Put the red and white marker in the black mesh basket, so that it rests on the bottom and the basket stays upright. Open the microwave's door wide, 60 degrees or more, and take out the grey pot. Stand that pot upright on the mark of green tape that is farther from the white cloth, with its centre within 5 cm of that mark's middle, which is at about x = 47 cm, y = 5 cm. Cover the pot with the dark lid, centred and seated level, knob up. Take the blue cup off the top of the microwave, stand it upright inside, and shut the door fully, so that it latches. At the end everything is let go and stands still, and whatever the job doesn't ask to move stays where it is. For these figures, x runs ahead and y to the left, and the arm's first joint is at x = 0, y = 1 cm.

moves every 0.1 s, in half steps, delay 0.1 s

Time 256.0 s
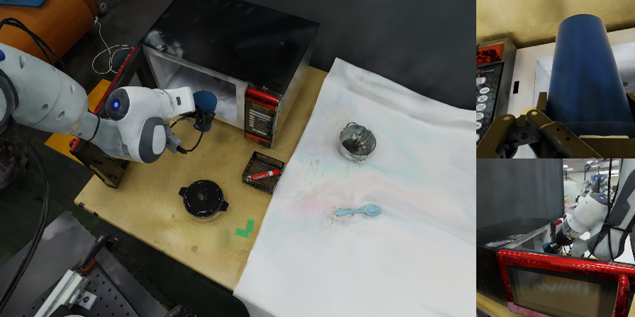C564 R471702395544574551425500566079e401580306

R496496496
R496496496
R496496496
R496496496
R498496496
R498496496
R498496496
R498496496
R498498494
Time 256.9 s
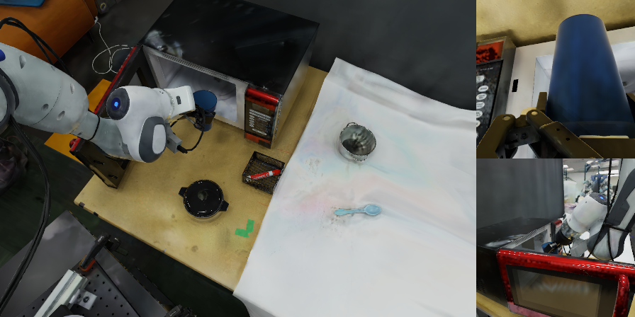C564 R471702396544574551424500565079e401580306

R498498494
R498500494
R498500496
hold
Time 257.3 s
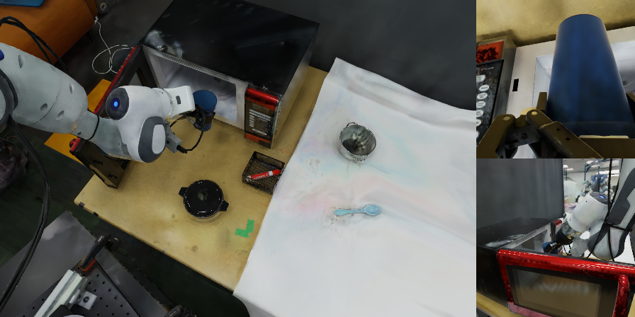C564 R471701395544574551424500565079e401579306

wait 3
R512504526502498498490
R526508552506494496490
R542512584510492492490
R558522610514490490490
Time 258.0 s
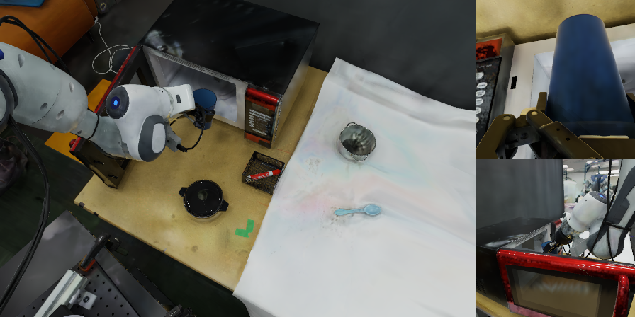C564 R471700397544573552424500565079e402580306

R568532622514488488490
R568542628514486488490
R558550618514488488490
R548556606512488490490
